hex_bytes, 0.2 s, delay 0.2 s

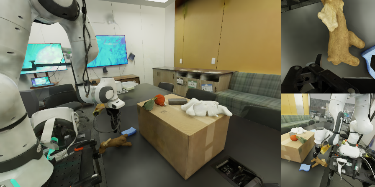R -198 442 661, 0 100 1, -16 -1 99, 86. Camera 596, -2 30 95, 100 7 0

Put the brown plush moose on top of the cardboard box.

8017FC8C080080080005C
